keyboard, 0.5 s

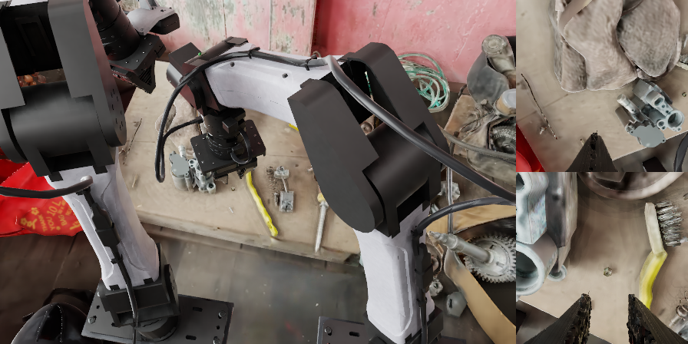R -46 650 370, 1 100 -1, 93 0 36, 25. L -177 553 480, 24 97 1, 84 -20 -50, 0. Camera 701, 0 87 50, 100 0 0

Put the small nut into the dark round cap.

R> a2 f21 s1 x1
